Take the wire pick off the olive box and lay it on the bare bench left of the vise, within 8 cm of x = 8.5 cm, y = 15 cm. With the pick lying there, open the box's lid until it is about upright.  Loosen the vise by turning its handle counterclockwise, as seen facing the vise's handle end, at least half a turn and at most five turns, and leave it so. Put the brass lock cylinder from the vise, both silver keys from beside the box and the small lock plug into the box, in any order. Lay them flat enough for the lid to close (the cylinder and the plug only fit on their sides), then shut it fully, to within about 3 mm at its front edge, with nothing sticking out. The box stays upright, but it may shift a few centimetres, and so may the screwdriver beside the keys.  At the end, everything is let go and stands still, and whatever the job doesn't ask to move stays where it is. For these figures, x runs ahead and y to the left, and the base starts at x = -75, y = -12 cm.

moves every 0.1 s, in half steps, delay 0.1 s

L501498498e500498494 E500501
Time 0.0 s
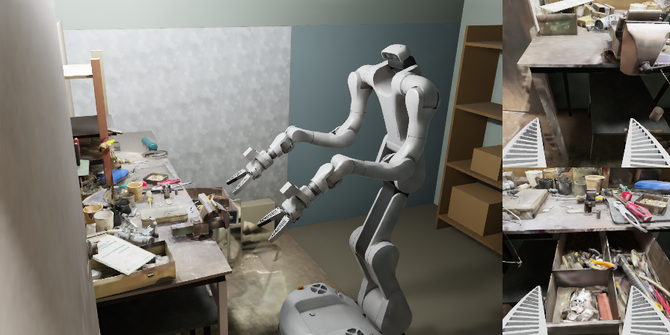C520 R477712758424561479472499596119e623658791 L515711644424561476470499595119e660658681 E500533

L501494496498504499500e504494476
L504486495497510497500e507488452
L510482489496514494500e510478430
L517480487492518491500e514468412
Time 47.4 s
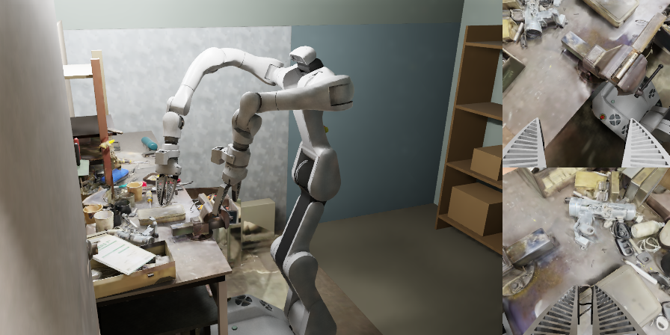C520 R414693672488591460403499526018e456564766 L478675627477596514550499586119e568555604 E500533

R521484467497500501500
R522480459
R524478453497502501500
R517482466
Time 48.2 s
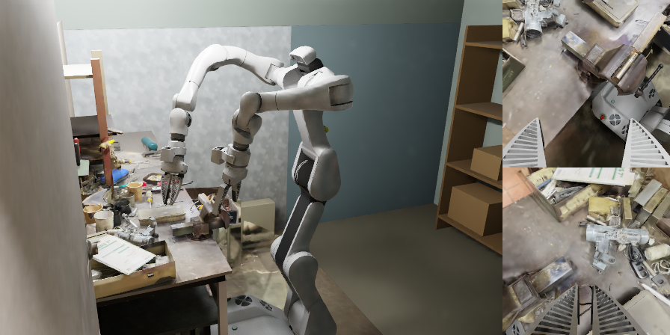C520 R422686659487589456404500528018e458562761 L478675627477596514550499586119e568555604 E500533

R508494484499500502500
R505494487
R504496489
R504496491
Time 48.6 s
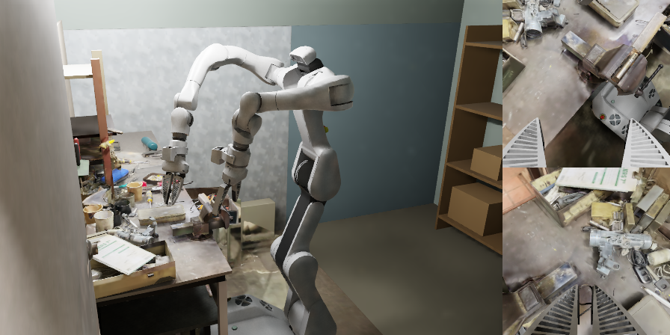C520 R423684656486589456404499528018e459561760 L478675627477596514550499586119e568555604 E500533

R504496491497500501500
R502496490
R502496490
R498498493
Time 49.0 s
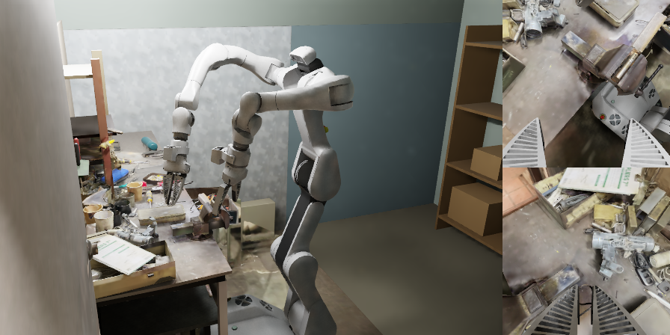C520 R424684655486588455404499528018e459561759 L478675627477596514550499586119e568555604 E500533

R498498495
R497500497
R497500497
R497500497
R497500497
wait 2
R505504476e499514485
R524510419498496506500e505548453
R558520362497496507500e518592419
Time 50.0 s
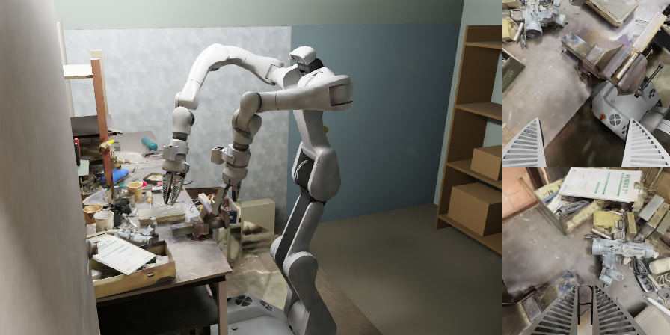C520 R425682646484587453404497528018e461566754 L478675627477596514550499586119e568555604 E500533

R586528338496498505500e533622399
R600536354496504499500e552628400
R594542396498510493500e556610419
R566538448501508492500e542574450
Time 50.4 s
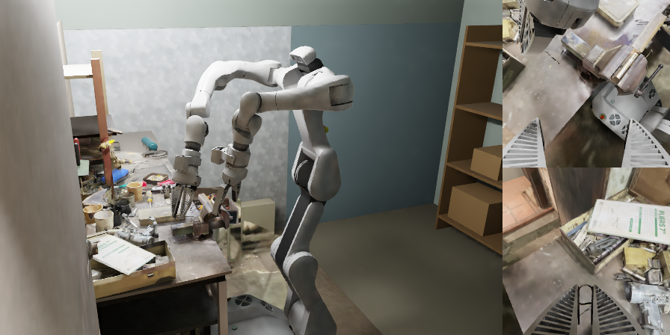C520 R439682618480584449405496530018e466582740 L478675627477596514550499586119e568555604 E500533

R532530489502502494500e518536481
R509518505
R502510505
R500508504
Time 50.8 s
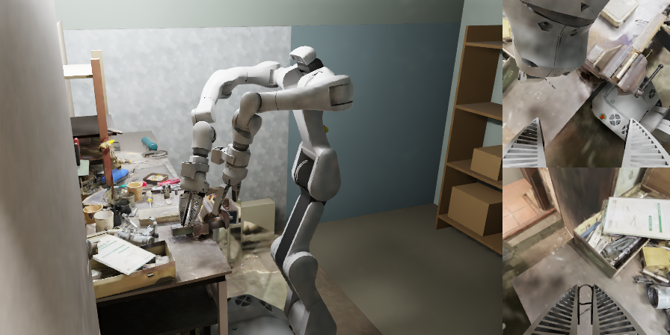C520 R445685613482584449405499532018e471590734 L478675627477596514550499586119e568555604 E500533

R500508504
R500506504
R501504503
hold
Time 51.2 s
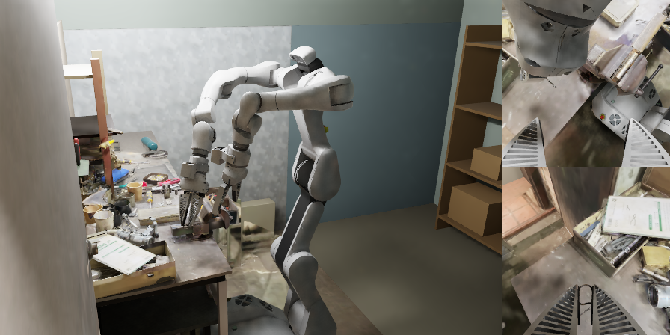C520 R445686613482584450405499532018e471591734 L478675627477596514550499586119e568555604 E500533

R504532500
R509560499
R511576498
R510568495
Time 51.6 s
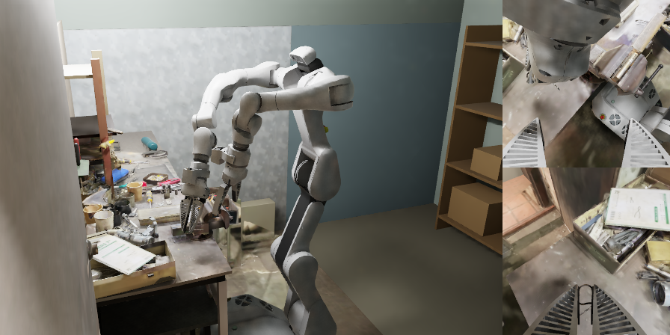C520 R445693614482585450405499532018e473595734 L478675627477596514550499586119e568555604 E500533

R510558495
R508546495
R504526495e515532495
R503520497e514530497
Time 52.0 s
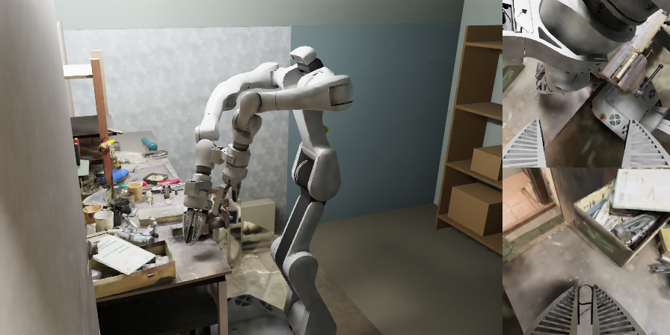C520 R447703612482584449405499531018e477603732 L478675627477596514550499586119e568555604 E500533

R502530505
R500530506
R502522501
R502518501
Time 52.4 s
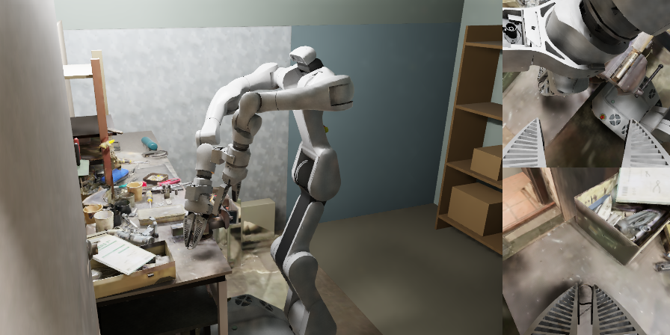C520 R448708613482585450405499532018e479607732 L478675627477596514550499586119e568555604 E500533

R501514498
R499512497
R499512497
R499512497e514520497
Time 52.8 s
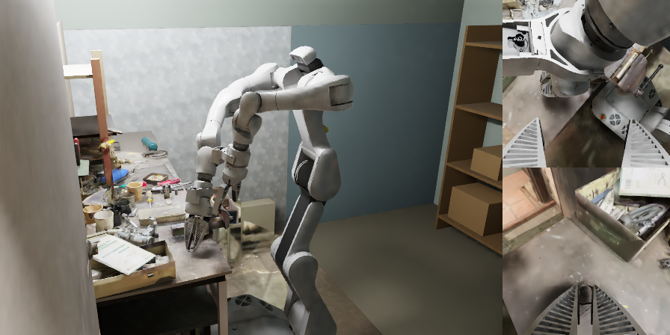C520 R448710613482585450405499532018e480609731 L478675627477596514550499586119e568555604 E500533

R499508497e512518496
R502514507501502498514
R496508505503502499513
R497502501500500500509
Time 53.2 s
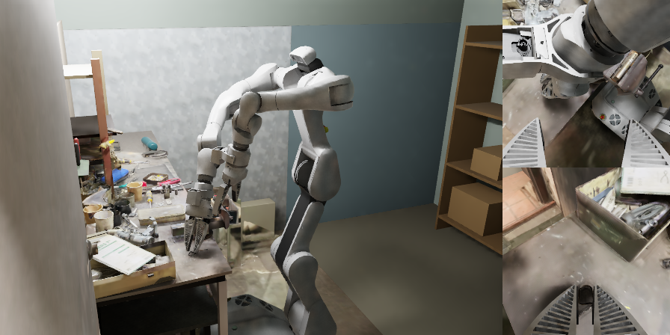C520 R448711612482584450405499532025e482611731 L478675627477596514550499586119e568555604 E500533

Re496498500
hold
R494498498
R496498499
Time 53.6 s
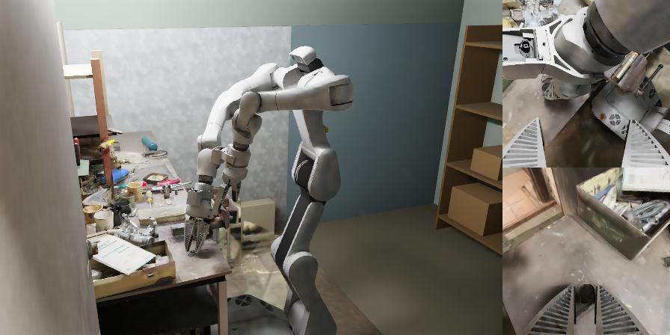C520 R449712613482585450405499532029e482611731 L478675627477596514550499586119e568555604 E500533

hold
hold
hold
hold
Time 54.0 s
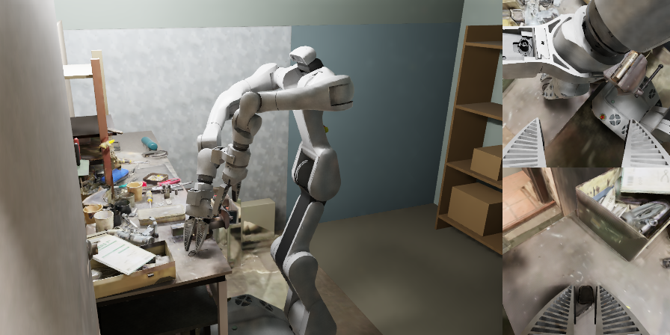C520 R449711613482584449405499532029e480610732 L478675627477596514550499586119e568555604 E500533

R497472503
R494444504
R484414509
R478400518
R463408542497502503495
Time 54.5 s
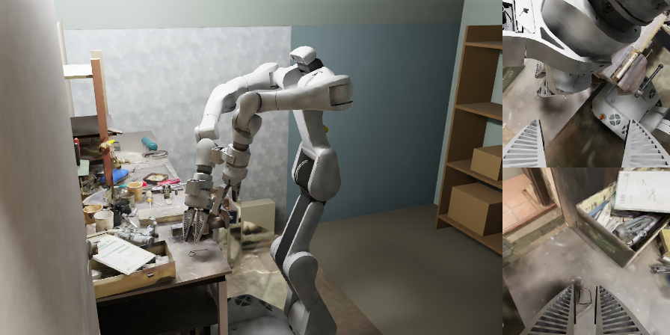C520 R448699613482584449405500532029e474604736 L478675627477596514550499586119e568555604 E500533

R455422562492502505495
R452456570488502504491
R455478569486502503491
R457494569487504506491
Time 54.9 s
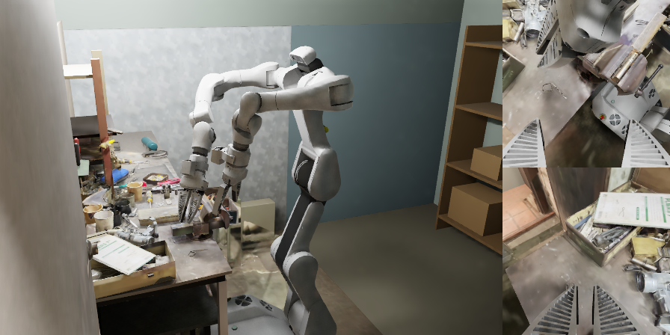C520 R440686626480580443406499533016e461597754 L478675627477596514550499586119e568555604 E500533

R459500570487504506493
R461502569488502504494
R465506570489502502495
R466504568488502504495
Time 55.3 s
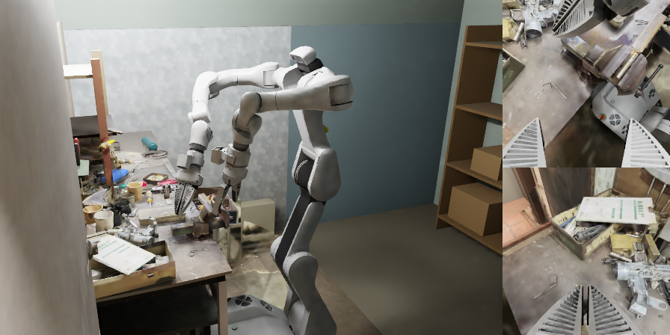C520 R433686639476574437406498534002e456598774 L478675627477596514550499586119e568555604 E500533

R470504563488502504500
R473504554489502502500
R479504544491502501500
R489506524
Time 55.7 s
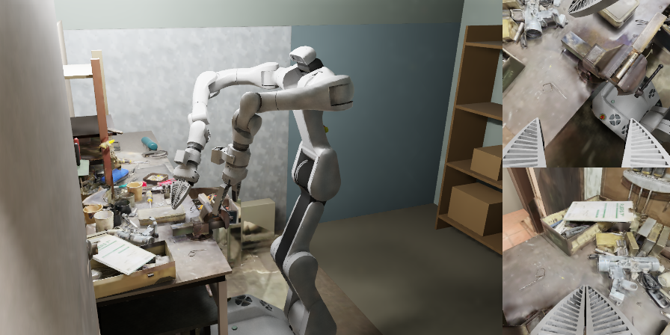C520 R427685650473568432407499536000e456599788 L478675627477596514550499586119e568555604 E500533

R493506519497500501506
R492504521
R492506522496500500500
R492502516e508512524
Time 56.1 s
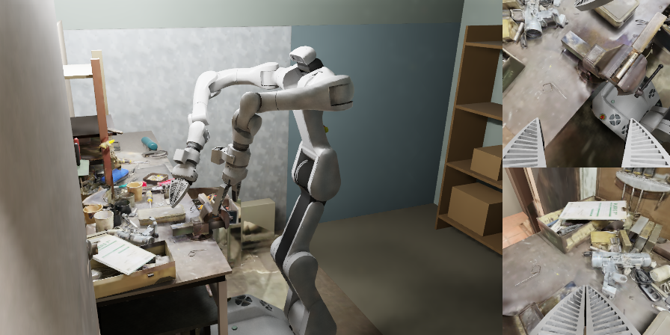C520 R425686653472567431407499536000e457600792 L478675627477596514550499586119e568555604 E500533

R496506516
R498504512497500501500
R498506512
R498506510
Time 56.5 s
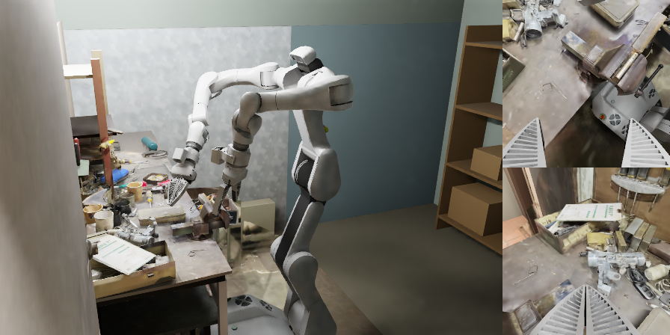C520 R424685656471565429407499537000e458601796 L478675627477596514550499586119e568555604 E500533

R498506510
R499504508
R500502504
hold
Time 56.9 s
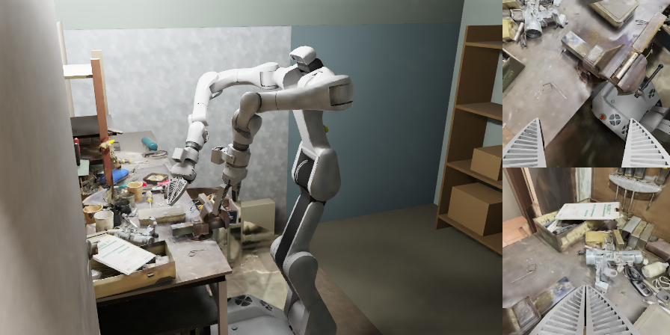C520 R423686658472565429407499537000e459601798 L478675627477596514550499586119e568555604 E500533

hold
hold
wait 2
R504508529493498502500
R507514556488498504500
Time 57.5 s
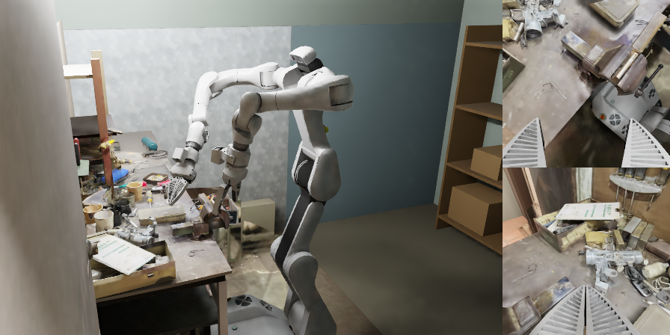C520 R424685659472563427406499535000e460602802 L478675627477596514550499586119e568555604 E500533

R508522576489500502500
R506518575489500502500
R505518572489500502500
R505518572489502502500
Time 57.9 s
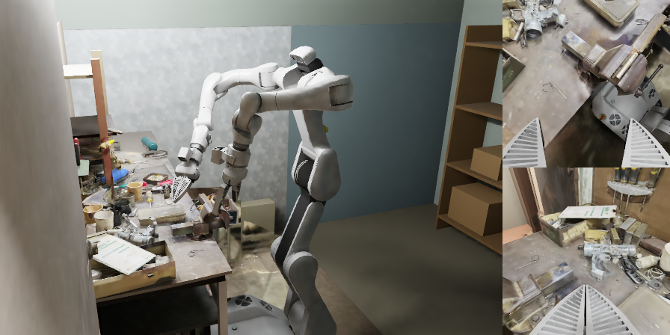C520 R425688672471557423406499534000e467604814 L478675627477596514550499586119e568555604 E500533

R506518575489502502500
R507518573489500502500
R504518574489500502500
R502520575488500504500
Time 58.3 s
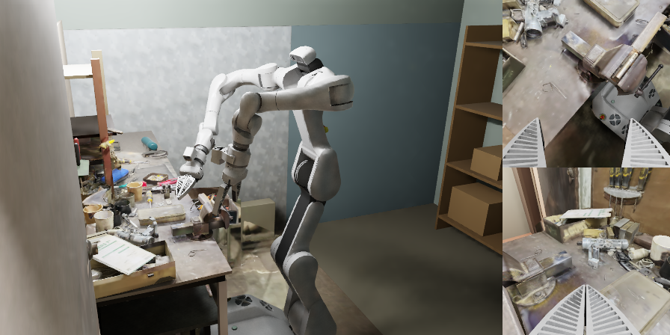C520 R428691687471548417406499533000e477606827 L478675627477596514550499586119e568555604 E500533

R502522575489500502500
R503522576489500502500
R503522578490502505500
R505524577490502503500
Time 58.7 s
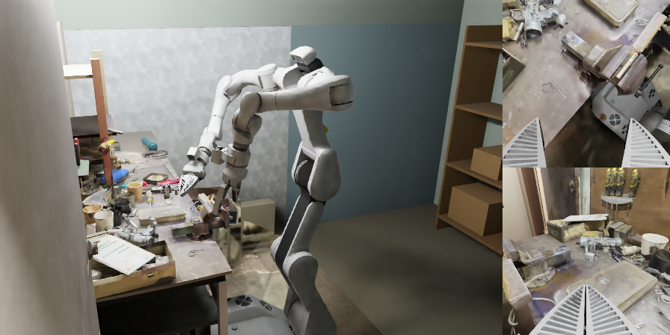C520 R429694701470539413405499532000e485608833 L478675627477596514550499586119e568555604 E500533

R505544555491500501500
R500558534
R506558519496498500500e486530475
R502542511e487524478
